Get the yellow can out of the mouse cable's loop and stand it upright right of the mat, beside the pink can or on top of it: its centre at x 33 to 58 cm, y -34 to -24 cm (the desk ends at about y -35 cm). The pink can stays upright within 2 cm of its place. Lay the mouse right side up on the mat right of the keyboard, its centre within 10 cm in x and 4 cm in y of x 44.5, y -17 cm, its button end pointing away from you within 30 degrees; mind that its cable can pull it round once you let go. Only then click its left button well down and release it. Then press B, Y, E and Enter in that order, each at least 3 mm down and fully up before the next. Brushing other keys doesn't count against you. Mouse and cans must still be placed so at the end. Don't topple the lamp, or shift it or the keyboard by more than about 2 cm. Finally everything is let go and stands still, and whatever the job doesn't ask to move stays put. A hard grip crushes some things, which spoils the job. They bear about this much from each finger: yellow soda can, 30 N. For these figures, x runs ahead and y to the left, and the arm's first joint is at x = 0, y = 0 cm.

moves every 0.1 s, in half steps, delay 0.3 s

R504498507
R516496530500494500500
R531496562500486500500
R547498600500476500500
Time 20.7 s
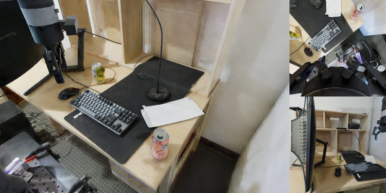C540 R436574365499600499526500403085

R554506636500470500500
R552520671500466500500
R541542699500462500500
R524566722500460500500
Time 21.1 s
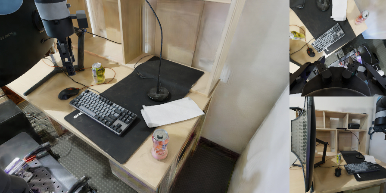C540 R442573377500600500535500406085

R501590736500458500500
R477612740499460501500
R452628732499460501500
R432638712499464501500
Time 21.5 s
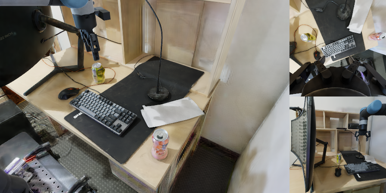C540 R449580413500600500555500417085

R421638684500466500500
R419628648500472500500
R429604607500478500500
R452570565500486500500
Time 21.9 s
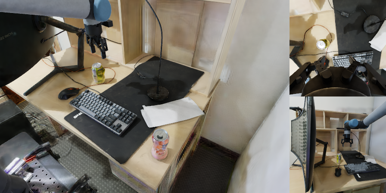C540 R441602454500600500573500432085

R476534527499494501500
R494512506
R499504499
R499506499
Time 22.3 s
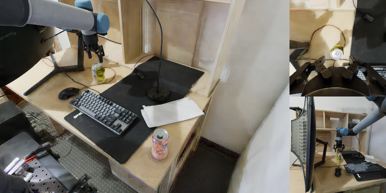C540 R430618472500600500581500442085

R499506499
R499506499
R499506499
hold
hold
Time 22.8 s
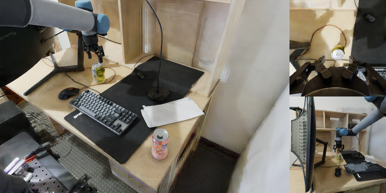C540 R430619473500600500581500442085

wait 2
R500524500
R503568497
R503588497
R503560497
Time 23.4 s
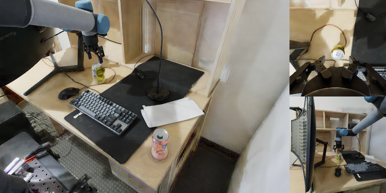C540 R430620472500600500581500442085

R501520499
hold
hold
hold
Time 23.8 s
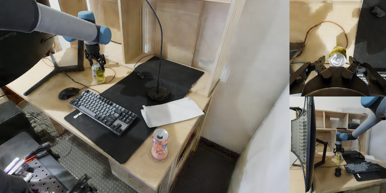C540 R430631472500600500581500442085

hold
R503498500501500499477
R500498500501500499477
R500498500500500500480
R500496500500500500495
hold
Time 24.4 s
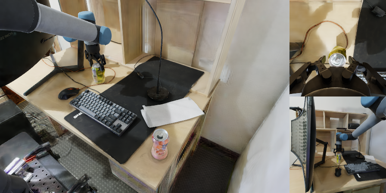C540 R430631472500600500582500442075

hold
hold
hold
hold
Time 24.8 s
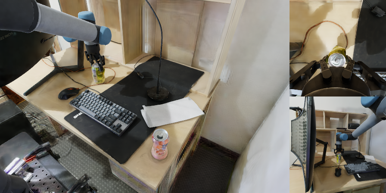C540 R430631472500600500582500442062

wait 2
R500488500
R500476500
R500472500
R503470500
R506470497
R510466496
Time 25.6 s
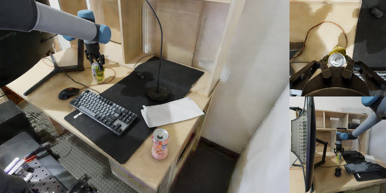C540 R430628472500600500582500442062

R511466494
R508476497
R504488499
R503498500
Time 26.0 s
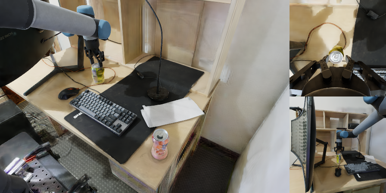C540 R431623471500600500582500442062

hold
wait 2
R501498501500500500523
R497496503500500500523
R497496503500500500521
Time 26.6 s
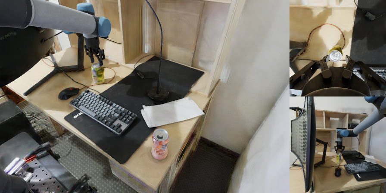C540 R431622471500600500582500442062

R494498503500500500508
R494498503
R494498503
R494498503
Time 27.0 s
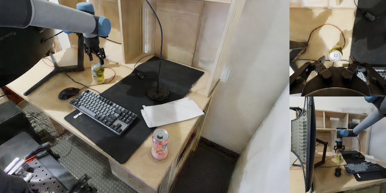C540 R431621471500600500582500442085

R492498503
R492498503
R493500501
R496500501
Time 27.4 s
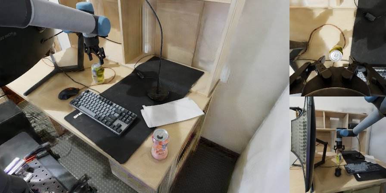C540 R431621472500600500582500442085

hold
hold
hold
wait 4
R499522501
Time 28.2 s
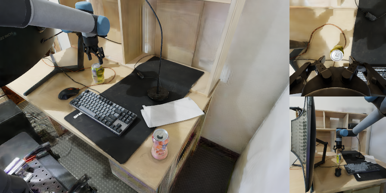C540 R430621472500600500582500442085

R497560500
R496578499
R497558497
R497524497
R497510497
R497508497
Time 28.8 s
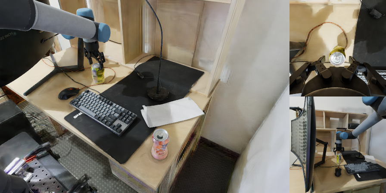C540 R429630472500600500582500442085

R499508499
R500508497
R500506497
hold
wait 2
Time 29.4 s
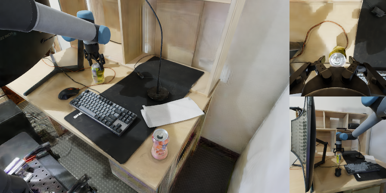C540 R429630472500600500582500442085

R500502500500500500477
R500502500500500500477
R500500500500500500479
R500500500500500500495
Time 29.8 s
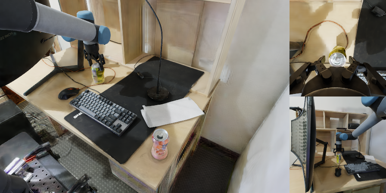C540 R429631472500600500582500442082

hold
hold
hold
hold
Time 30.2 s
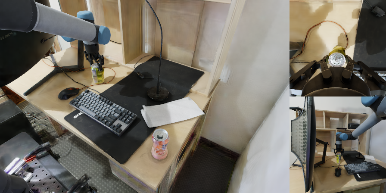C540 R429631472500600500582500442062

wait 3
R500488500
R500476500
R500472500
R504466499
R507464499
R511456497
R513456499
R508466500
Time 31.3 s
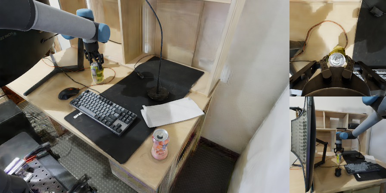C540 R429627471500600499582500442062

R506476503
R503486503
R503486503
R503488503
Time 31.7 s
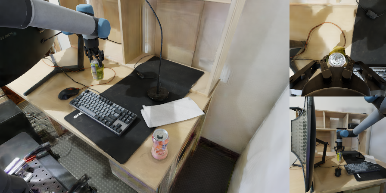C540 R430623470499600499582500442062

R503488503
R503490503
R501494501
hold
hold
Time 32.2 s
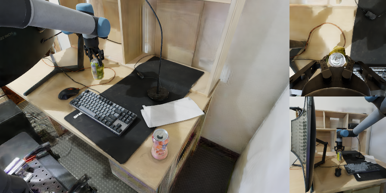C540 R430622470500600500582500442062

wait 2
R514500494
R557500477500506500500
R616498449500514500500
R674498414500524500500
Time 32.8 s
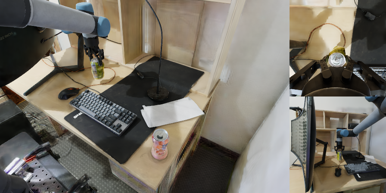C540 R431621470500600500582500442062

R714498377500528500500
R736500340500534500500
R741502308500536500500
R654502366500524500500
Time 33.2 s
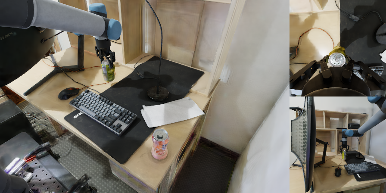C540 R458621457500600500574500433062

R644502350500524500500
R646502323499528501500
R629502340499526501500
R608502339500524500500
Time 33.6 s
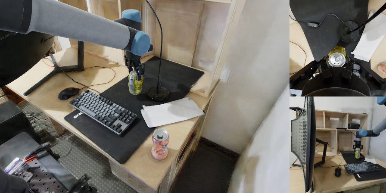C540 R490620431500600500562500421062

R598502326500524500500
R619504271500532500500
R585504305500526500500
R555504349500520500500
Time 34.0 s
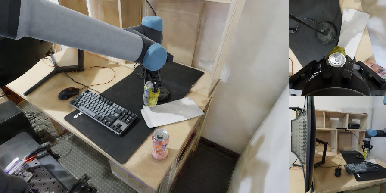C540 R511620404500600500549500413062

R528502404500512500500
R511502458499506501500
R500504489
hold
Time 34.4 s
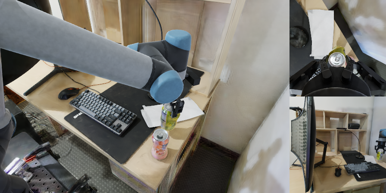C540 R527621370500600500535500406062

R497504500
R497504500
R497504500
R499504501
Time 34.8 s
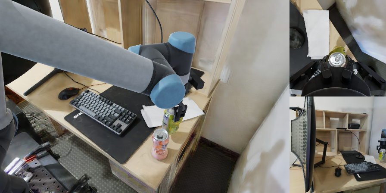C540 R527621367500600500533500406062

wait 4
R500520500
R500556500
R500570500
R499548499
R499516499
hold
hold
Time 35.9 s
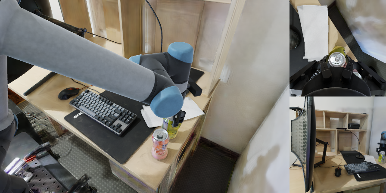C540 R527629367500600500533500406062

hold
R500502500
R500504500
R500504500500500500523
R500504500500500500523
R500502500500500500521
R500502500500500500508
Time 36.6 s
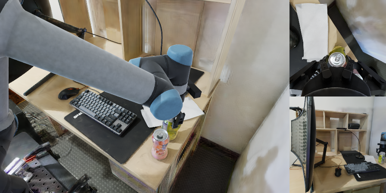C540 R527630367500600500533500406063

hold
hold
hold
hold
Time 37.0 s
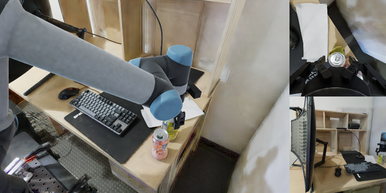C540 R527631367499600500533500406085

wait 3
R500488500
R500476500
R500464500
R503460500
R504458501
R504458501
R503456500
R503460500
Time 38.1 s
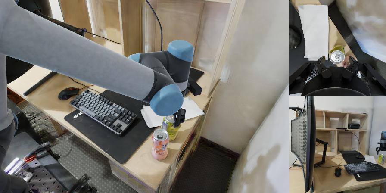C540 R527626367499600500533500406085

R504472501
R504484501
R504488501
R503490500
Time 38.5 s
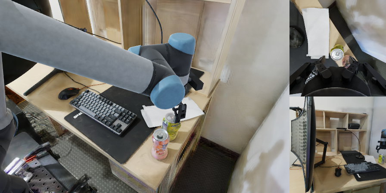C540 R527621367499600500533500406085

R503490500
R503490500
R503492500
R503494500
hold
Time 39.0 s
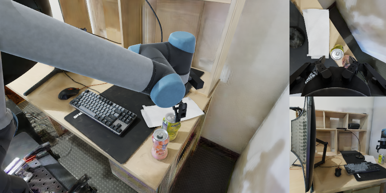C540 R527620367499600500533500406085

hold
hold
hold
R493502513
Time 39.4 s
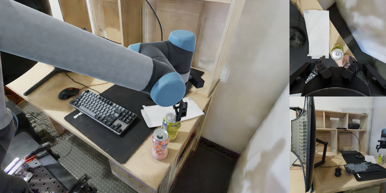C540 R527619367500600500533500406085

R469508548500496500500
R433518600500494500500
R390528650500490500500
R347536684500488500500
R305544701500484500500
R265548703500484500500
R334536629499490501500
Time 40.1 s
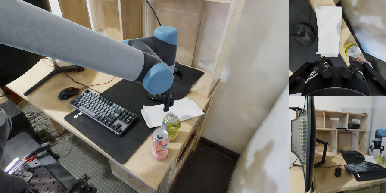C540 R511622390500600500538500408085

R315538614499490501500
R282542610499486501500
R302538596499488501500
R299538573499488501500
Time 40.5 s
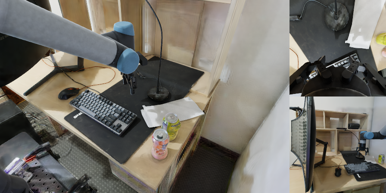C540 R480628417500600500545500411085

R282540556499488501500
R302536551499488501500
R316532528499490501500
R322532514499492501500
